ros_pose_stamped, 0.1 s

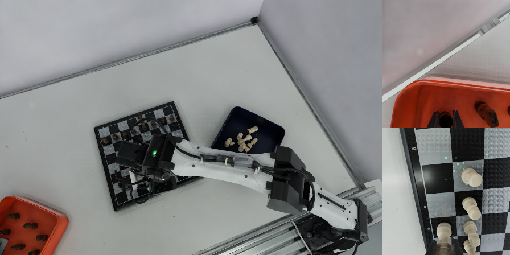R 285 23 57, 1 12 -99, 100 -9 0, 15. L 270 507 45, 31 41 -86, 81 -59 1, 12. Camera 127 -12 771, 36 -14 -92, -36 -93 0
right_pose: {position: {x: 0.2851, y: 0.0230, z: 0.0571}, orientation: {x: -0.737, y: -0.673, z: -0.045, w: 0.042}}
right_gripper: {position: 0.0147}
left_pose: {position: {x: 0.2704, y: 0.5067, z: 0.0447}, orientation: {x: -0.858, y: -0.439, z: -0.239, w: 0.117}}
left_gripper: {position: 0.0118}

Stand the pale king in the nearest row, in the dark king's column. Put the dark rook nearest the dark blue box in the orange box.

right_pose: {position: {x: 0.2849, y: 0.0228, z: 0.0590}, orientation: {x: -0.737, y: -0.673, z: -0.048, w: 0.045}}
right_gripper: {position: 0.0000}
left_pose: {position: {x: 0.2701, y: 0.5067, z: 0.0449}, orientation: {x: -0.858, y: -0.439, z: -0.239, w: 0.119}}
left_gripper: {position: 0.0000}
